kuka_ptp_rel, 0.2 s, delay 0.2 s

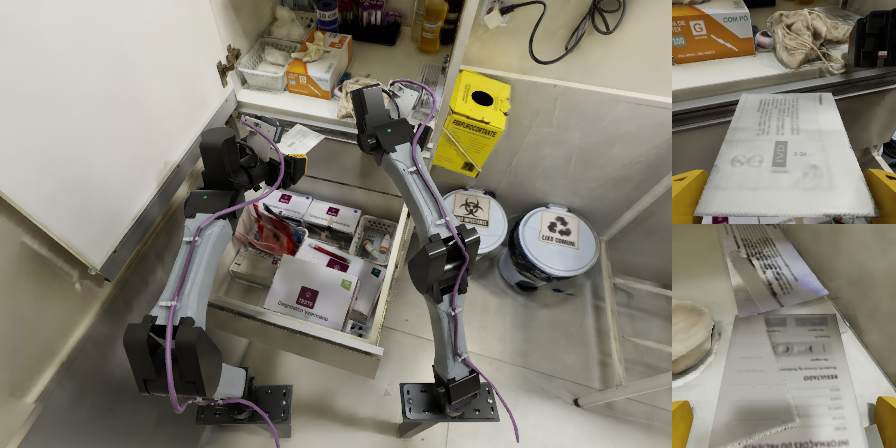R joints 21 126 140 -54 49 31, 549 -152 13, 74 -52 -43, -57 -82 2, 88. L joints -4 83 80 -15 29 9, 438 120 43, 80 -54 -28, -56 -83 0, 76. Camera -128 9 590, 56 1 -83, -1 -100 -2

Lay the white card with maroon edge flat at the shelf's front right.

R: PTP_REL {A1 0.60, A2 -0.71, A3 -0.58, A4 -0.60, A5 0.47, A6 0.57}
R: GRIP(88.1)
L: GRIP(72.4)
